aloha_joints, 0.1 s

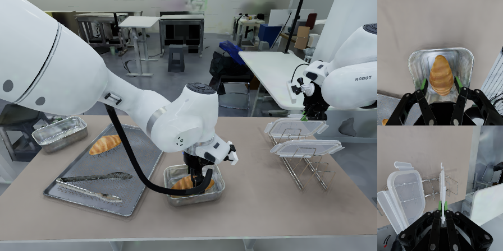R joints 17 -19 -19 -142 -17 145 -75, 524 -434 177, 37 -5 -93, 93 -4 37, 6. L joints -41 8 -11 -126 4 135 27, 345 -19 31, 1 0 -100, -99 -17 -1, 78. Camera -54 22 559, 80 -4 -59, -2 -100 3
[-0.710, 0.139, -0.194, -2.196, 0.070, 2.351, 0.480, 0.94, 0.303, -0.340, -0.333, -2.479, -0.296, 2.528, -1.310, 0.07]

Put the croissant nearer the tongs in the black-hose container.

[-0.707, 0.071, -0.195, -2.162, 0.041, 2.247, 0.500, 0.95, 0.310, -0.390, -0.317, -2.397, -0.280, 2.395, -1.325, 0.00]
